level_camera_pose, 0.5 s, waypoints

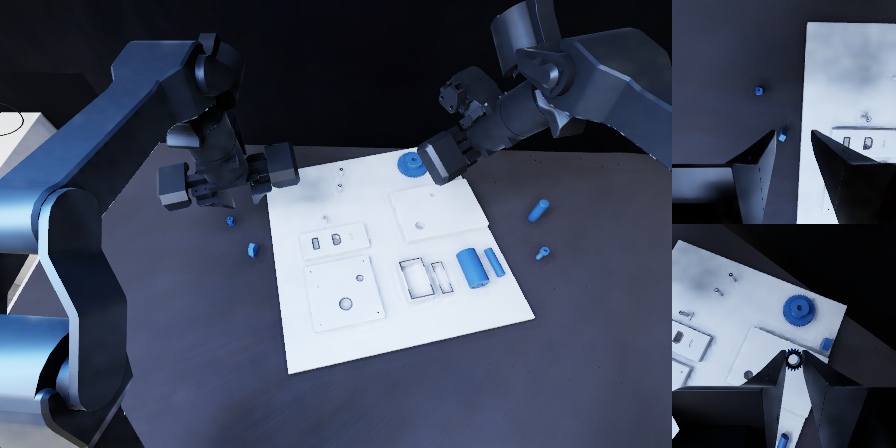R 167 407 380, -28 87 41, 83 0 56, 12. L -162 428 312, -3 99 13, 97 0 23, 32. Camera 538, -3 85 53, 100 4 0
R542602345472587541583500556012 L459607328497599513597500523032

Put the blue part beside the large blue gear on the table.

R543599344472587541582499558005 L460605327497599512596500527032
